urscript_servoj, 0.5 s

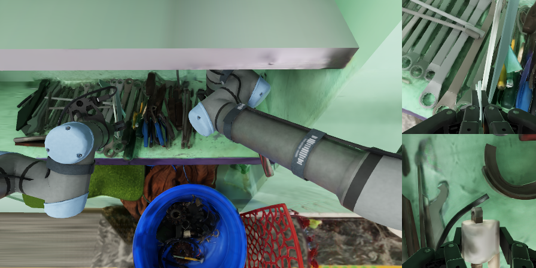R joints -44 -132 -72 -59 82 52, 655 -40 67, 17 -2 -99, -13 -99 0, 44. L joints -102 -95 -133 -9 107 -33, 496 307 140, 57 17 -81, 39 -92 9, 3. Camera 148 2 756, 48 1 -87, 4 -100 0
servoj([-0.7707, -2.3075, -1.2652, -1.0330, 1.4348, 0.9127]) # right
rq_move(125) # right
servoj([-1.7885, -1.6548, -2.3228, -0.1591, 1.8615, -0.5729]) # left
rq_move(245) # left

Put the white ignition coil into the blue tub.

servoj([-0.7607, -2.2970, -1.2748, -1.0328, 1.4337, 0.9142]) # right
rq_move(243) # right
rq_move(254) # left
